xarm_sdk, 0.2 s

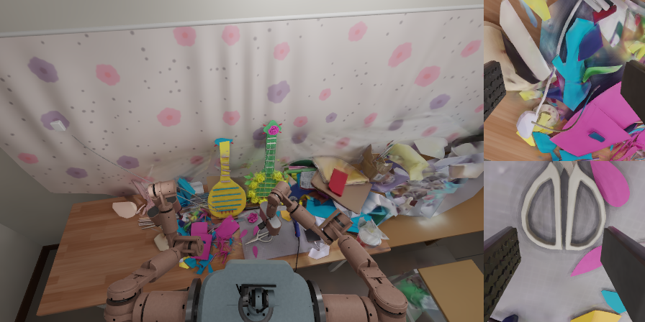R 420 -99 75, 0 -1 -100, 90 44 0, 54. L 434 411 133, 4 -2 -100, 68 -74 4, 82. Camera -90 38 1279, 64 1 -77, 2 -100 0
right.set_servo_cartesian([420.2, -98.8, 74.6, -179.9, 0.4, 116.0])
right.set_gripper_position(564)
left.set_servo_cartesian([433.5, 410.6, 132.6, 177.8, -1.1, 42.6])
left.set_gripper_position(850)

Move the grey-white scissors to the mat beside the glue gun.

right.set_servo_cartesian([420.3, -98.2, 69.6, -179.9, 0.4, 116.0])
right.set_gripper_position(364)
left.set_servo_cartesian([432.5, 408.9, 131.6, 177.8, -1.0, 42.5])
